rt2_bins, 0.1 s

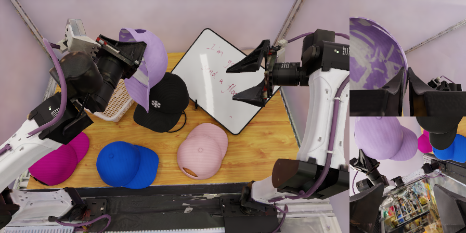R 261 -213 400, 36 84 -39, -28 -30 -91, 85. L 321 32 481, 96 -28 3, -19 -55 81, 4. Camera -84 -48 847, 49 0 -87, -3 -100 -1

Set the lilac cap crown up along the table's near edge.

0 128 128 128 128 128 128 1 118 122 129 118 128 124 255
